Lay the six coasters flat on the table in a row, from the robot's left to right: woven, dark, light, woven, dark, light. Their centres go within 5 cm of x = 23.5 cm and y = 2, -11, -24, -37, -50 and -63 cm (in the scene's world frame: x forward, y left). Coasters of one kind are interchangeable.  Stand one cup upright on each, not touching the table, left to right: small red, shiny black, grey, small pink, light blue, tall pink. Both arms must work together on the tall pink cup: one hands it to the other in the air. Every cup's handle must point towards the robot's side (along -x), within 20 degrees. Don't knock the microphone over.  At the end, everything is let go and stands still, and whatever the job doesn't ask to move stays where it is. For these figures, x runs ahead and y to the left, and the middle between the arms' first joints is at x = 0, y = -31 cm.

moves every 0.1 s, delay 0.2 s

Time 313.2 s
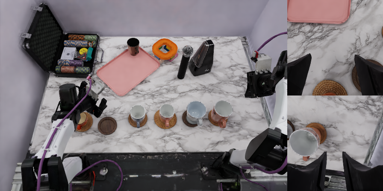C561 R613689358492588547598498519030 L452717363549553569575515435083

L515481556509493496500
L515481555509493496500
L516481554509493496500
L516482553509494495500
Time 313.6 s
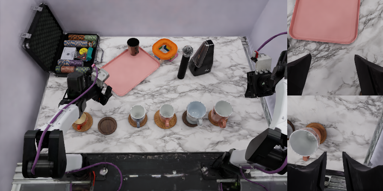C561 R613689358492588547598498519030 L457715378550550571576513437083

L516483554508494495500
L516483553508494495500
L518483552507494496500
L518483551507494496500
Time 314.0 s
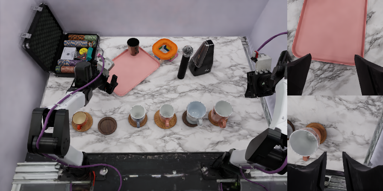C561 R613689358492588547598498519030 L463715392551547572577511438083

L518484550507494496500
L518486550506494495500
L518487549506494495500
L518487549506495496500
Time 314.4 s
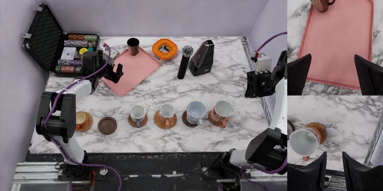C561 R613689358492588547598498519030 L469714406552544573578509438083

L519486549506495496500
L519487549505495496500
L519489547504495496500
L519492545503495496500
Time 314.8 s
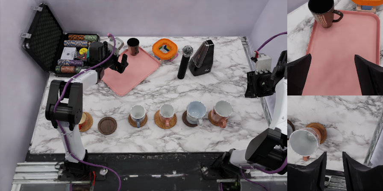C561 R613689358492588547598498519030 L475713420553540574579508439083

L519495544502495497500
L519496543501495497500
L519496543501494497500
L518497539500495497500
